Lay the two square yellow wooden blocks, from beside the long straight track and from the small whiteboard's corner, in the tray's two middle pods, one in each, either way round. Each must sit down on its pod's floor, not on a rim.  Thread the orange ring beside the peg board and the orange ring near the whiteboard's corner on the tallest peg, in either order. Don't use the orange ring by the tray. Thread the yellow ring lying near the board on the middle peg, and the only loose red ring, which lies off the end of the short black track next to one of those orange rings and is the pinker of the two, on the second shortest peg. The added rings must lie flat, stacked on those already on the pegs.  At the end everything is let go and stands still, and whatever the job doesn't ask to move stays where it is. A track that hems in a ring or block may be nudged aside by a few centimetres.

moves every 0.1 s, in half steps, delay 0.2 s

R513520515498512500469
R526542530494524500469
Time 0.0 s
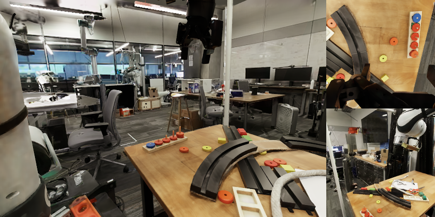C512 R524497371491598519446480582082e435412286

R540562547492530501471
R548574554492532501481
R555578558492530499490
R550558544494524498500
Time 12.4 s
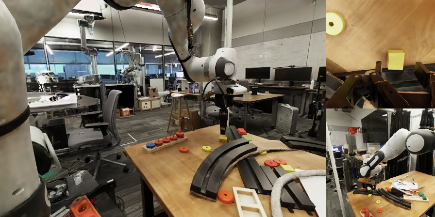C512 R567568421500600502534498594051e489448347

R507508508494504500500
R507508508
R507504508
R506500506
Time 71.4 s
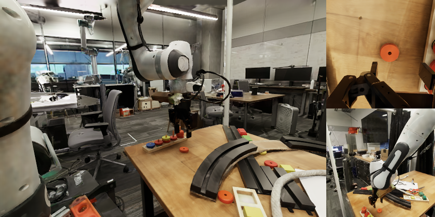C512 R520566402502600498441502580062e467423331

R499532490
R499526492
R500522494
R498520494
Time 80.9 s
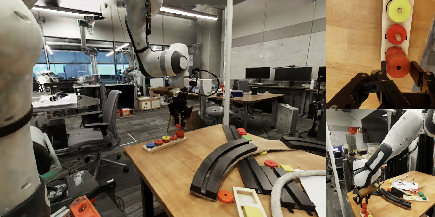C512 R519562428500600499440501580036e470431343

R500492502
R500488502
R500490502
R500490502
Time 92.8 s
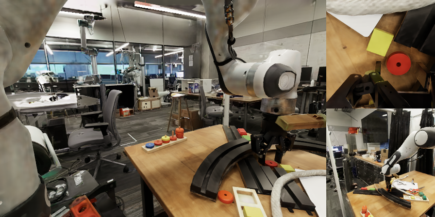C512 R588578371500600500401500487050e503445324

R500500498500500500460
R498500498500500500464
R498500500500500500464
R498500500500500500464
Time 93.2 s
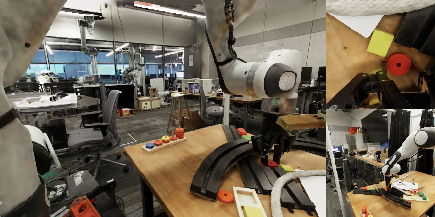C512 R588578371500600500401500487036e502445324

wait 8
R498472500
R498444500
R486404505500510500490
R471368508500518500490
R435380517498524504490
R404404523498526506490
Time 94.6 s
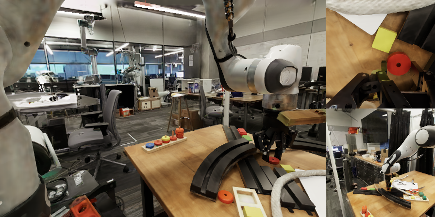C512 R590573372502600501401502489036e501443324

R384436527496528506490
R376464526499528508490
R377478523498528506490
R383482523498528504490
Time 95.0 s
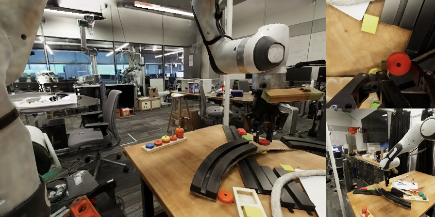C512 R581560377503600501400503499036e493434323

R415482513500520502490
R417482514500520502490
R417480516502522502490
R405480521502526500490
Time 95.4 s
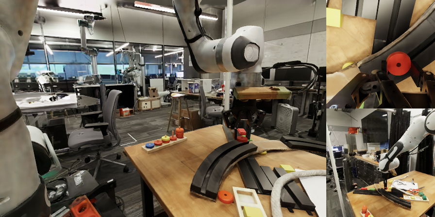C512 R567560382501600499400501509036e486429324

R423482518502520500490
R417480520502520500490
R415480521502522500490
R405480523502526500490
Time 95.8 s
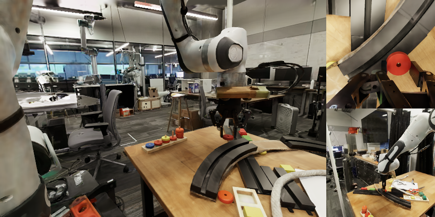C512 R557559386500600499401501517036e481426324

R425482516502520500490
R421482518500520502490
R417482520500522502490
R408482525502526500490
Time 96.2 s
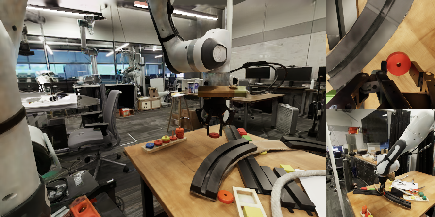C512 R546559390501600499403501525036e476424325

R425482520502520500490
R419482520502520500490
R417482520500522500490
R407482523500524500490
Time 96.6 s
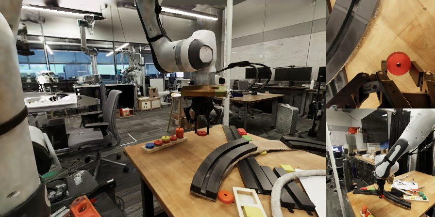C512 R536558395500600499406501534036e472422325

R425482518500518500490
R423482518500518500490
R421482518500520500490
R411484523500524498490
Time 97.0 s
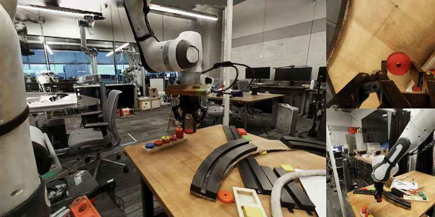C512 R525558399500600499409500542036e468421325

R431484515500518498490
R427486516500518498490
R425486516500520498490
R415488521500524498490
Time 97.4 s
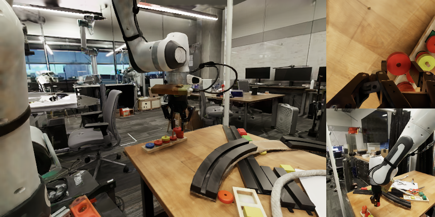C512 R514558404500600500413500549036e464420325

R433488515500518498490
R437502513500518498490
R448514508500518498490
R454522505500518498490
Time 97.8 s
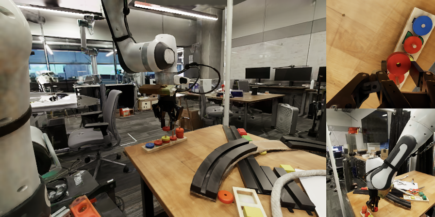C512 R504558408500600500417500556036e461419326

R456526505498518498490
R466524507498514500490
R478526504498510500490
R488526503500508500490
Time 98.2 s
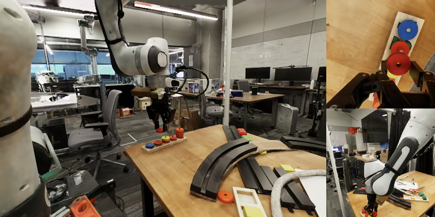C512 R497560410500600500422500562036e460420327

R494524500500508500490
R496524498498508500490
R496522498498506500490
R496522498498506498490
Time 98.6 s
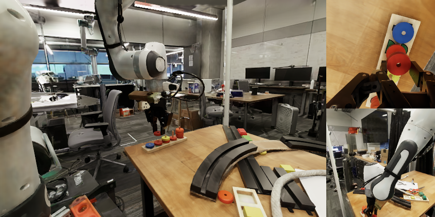C512 R495564410500600500424500565036e461421330

R498520500498506498490
R498514500
R498508500
hold
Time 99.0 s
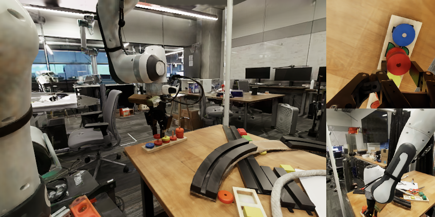C512 R495567410500600500425500566036e462422331

hold
hold
hold
hold
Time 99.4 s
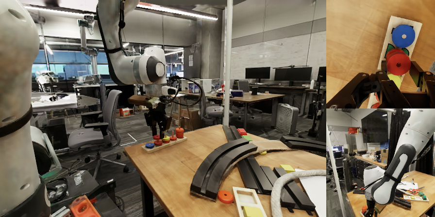C512 R495568410500600500425500567036e462422332

R502502502
R500504504
R500504504
R498504504
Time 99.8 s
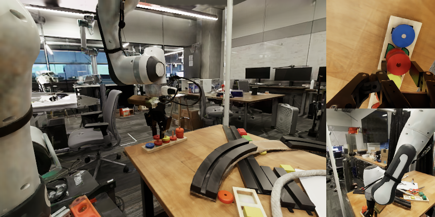C512 R495568410501600500426501567036e462422332

R500504502
R500504500
R500504500
hold
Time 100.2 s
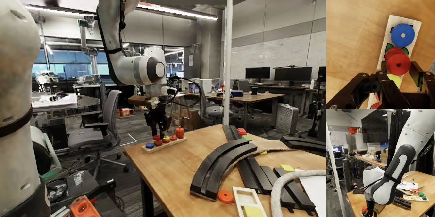C512 R495568411500600499426501567036e462422333

hold
R500504500
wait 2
R500502500
hold
R500504502
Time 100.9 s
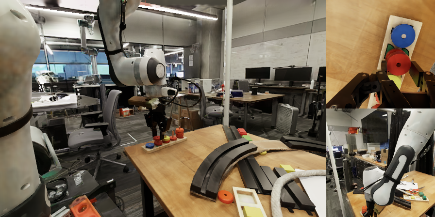C512 R495569411500600499426501567036e462423333

R500504502
R500506502
R500508502
R500506502
R500504502
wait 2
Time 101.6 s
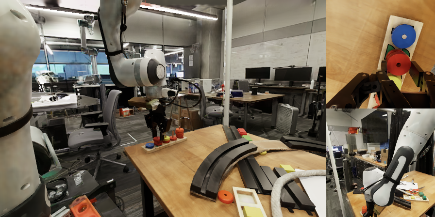C512 R495570410500600499426501567036e463423334

hold
hold
hold
hold
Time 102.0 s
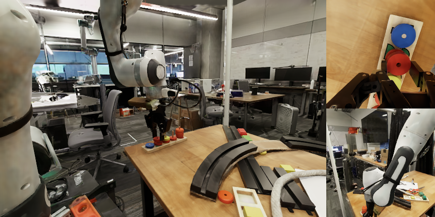C512 R495570411500600499426501567036e463423334

R500506498
R500510498
R500510498500500500514
R500508498500500500509
R500504498500500500509
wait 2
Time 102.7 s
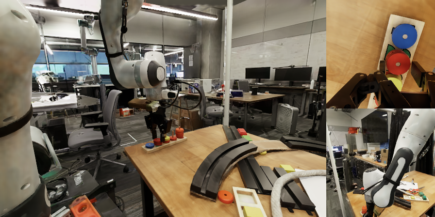C512 R495571411500600499426501567043e463424335

hold
R498472498
R498442498
R512402493500494500500
R521366482498490502500
R544382467498486502507
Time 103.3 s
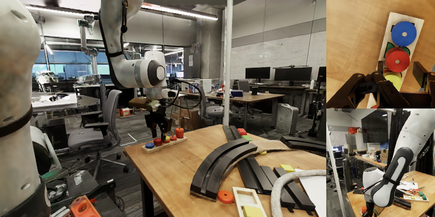C512 R495569412501600500426501567045e463423333

R565410453498486504507
R578446442496486504506
R554476450496488506500
R553492454497488508500
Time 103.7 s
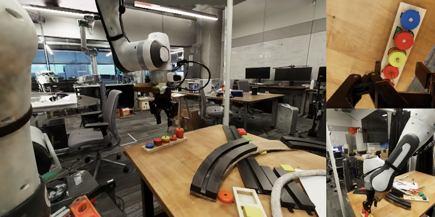C512 R503555410503600501423502563052e459419325

R553498458497488508500
R565500455497486508500
R551500464497490508500
R558502466497488508500
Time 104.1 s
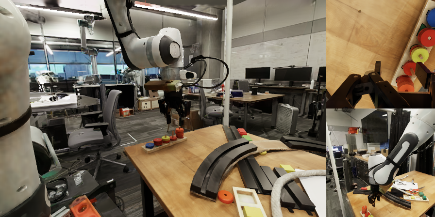C512 R514553404504600501420502559052e461418323

R562504469497488508500
R574506466497486508500
R558506473499490508500
R562506471499490508500
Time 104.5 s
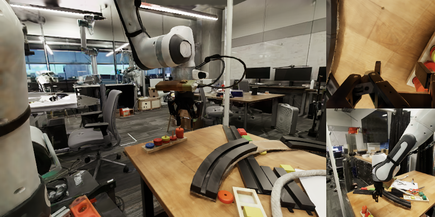C512 R524554399504600500417503556052e464419322

R564508471499488510500
R574506468499486508500
R558506475499488508500
R560506473499488508500
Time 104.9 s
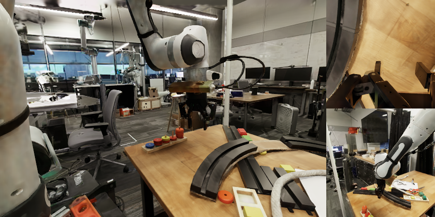C512 R534555394504600500415503552052e468420323

R562506473499488510500
R574506468499486510500
R558504475499490510500
R562506475501488510500
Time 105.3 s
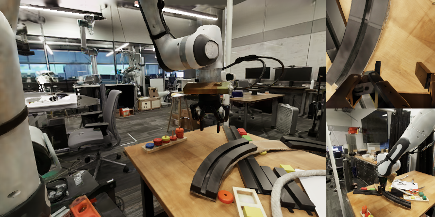C512 R545556390504600500412504548052e472422324

R564508475501488510500
R574508472501486510500
R558506477501490510500
R562506477501488510500
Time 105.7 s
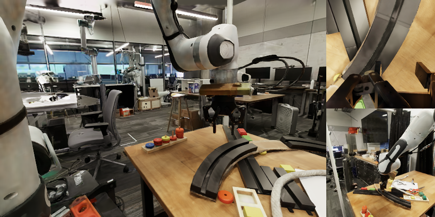C512 R556557385504600499410504544052e477424324

R564508477501488510500
R574508474501486508500
R559506481503490508500
R563506479503488510500
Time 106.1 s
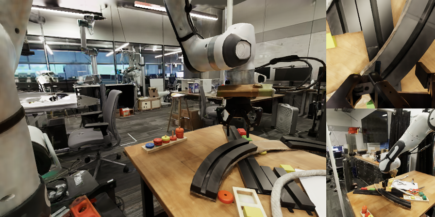C512 R566558381504600499408504540052e482427324

R567508479503488510500
R576506474503486510500
R561506481503490510500
R563512481503488510500
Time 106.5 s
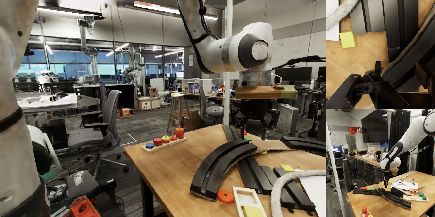C512 R577559376504600498407505535052e487431325

R567518483505488510500
R575524478505486510500
R557520486505488510500
R547536490505488510500
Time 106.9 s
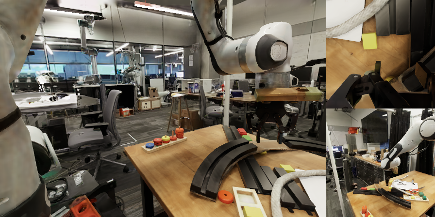C512 R587560372504600498405505531052e493435324

R534548497505488510500
R526552502505488510500
R522552504505490510500
R518538505507492508500
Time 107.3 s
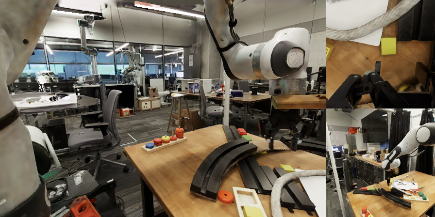C512 R595566368504600497404504527052e499441325

R513530507507494508500
R509524509508494505500
R505520512508494505500
R503520512508496505500
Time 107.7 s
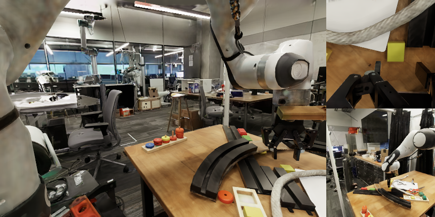C512 R597572367502600496403503524052e502446326

R503518514508496503500
R505520514510496503500
R505520514510496503500
R505514514510496503500
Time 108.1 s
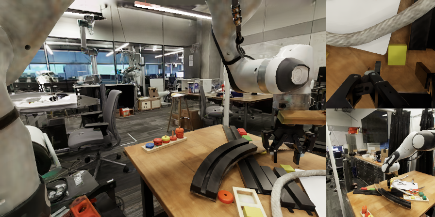C512 R597575367502600496403503523052e504448326

R505508514510496503500
R505502514510498503500
R503500514510498503500
R503498514510498503500
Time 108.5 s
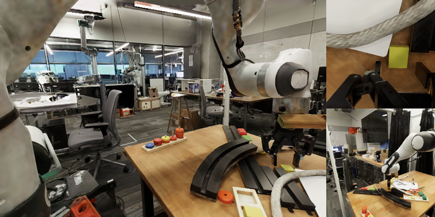C512 R597578367502600496403503522052e504449327

R503498514510498503500
R503500510508498503500
R502500506
hold
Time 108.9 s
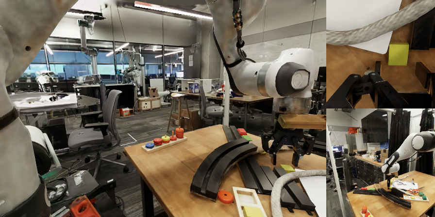C512 R597577368501600498402501522052e505449326

hold
hold
hold
hold
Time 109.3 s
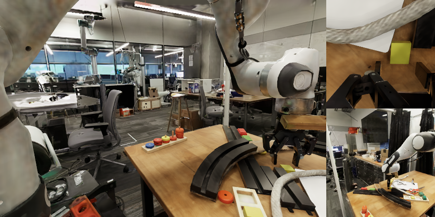C512 R598578368500600500402500521052e506449325

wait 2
R497500492
R497500486
R495500482
R494500478
R492500477
R492500479
